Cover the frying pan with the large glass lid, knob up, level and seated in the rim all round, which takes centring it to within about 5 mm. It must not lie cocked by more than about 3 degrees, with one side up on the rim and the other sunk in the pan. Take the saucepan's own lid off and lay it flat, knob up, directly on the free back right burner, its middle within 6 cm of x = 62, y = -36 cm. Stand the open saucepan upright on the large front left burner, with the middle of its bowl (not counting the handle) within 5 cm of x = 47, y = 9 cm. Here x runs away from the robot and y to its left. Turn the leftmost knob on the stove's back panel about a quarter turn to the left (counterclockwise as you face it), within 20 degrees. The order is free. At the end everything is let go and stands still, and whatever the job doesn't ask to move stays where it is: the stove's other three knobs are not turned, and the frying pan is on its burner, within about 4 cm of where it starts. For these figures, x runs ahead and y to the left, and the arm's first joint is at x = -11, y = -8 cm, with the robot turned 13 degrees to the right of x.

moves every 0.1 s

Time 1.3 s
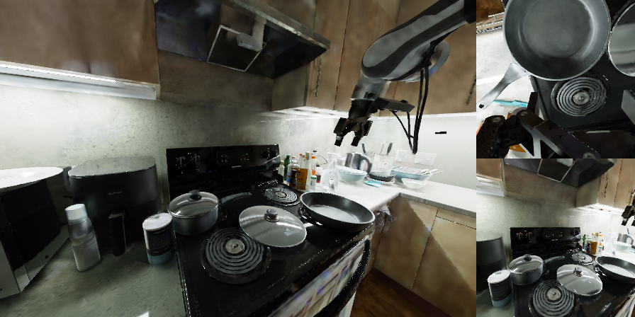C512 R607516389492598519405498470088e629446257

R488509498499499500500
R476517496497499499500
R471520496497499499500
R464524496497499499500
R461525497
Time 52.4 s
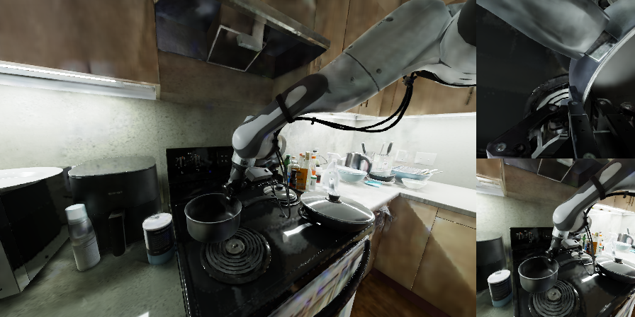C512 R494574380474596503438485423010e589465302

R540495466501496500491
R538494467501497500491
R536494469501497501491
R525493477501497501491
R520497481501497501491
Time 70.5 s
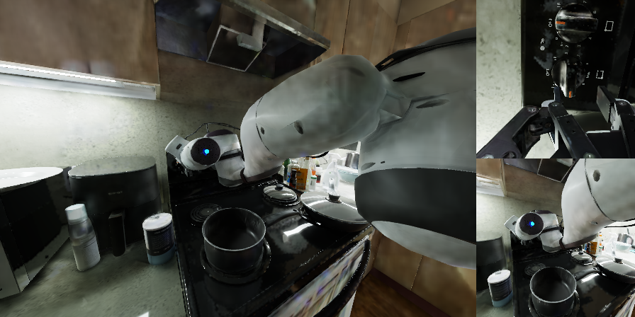C512 R439537409453527584521596481042e548500284

R502495498
R501496498
R501498498
hold
hold
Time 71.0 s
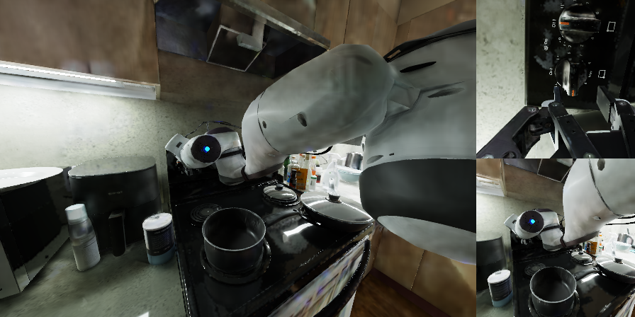C512 R439536408453527584521596481042e549499283

hold
hold
hold
hold
hold
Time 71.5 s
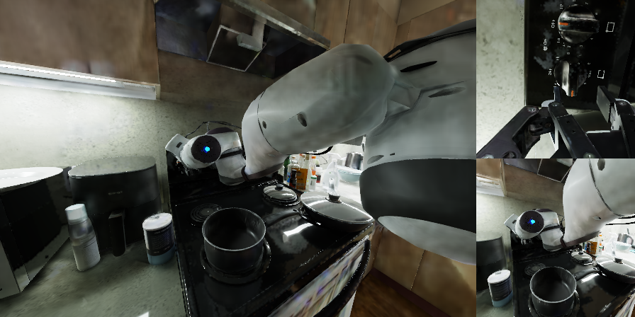C512 R439536408453527584521596480042e549499283

hold
hold
hold
hold
hold
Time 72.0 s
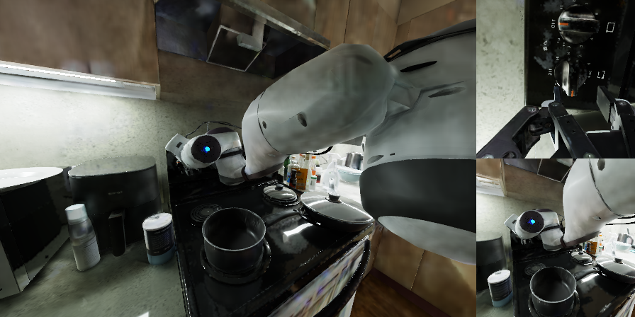C512 R439536408453527584521596480042e549499283

hold
hold
hold
hold
hold
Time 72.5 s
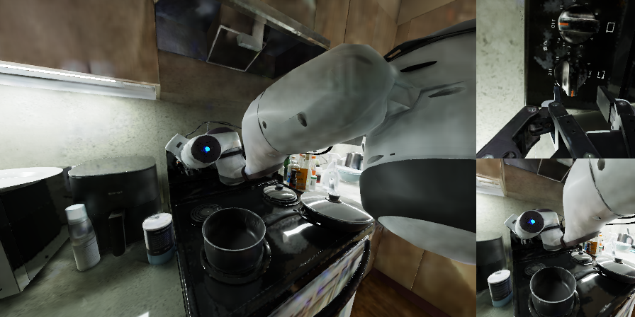C512 R439536408453527584521596480042e549499283

done
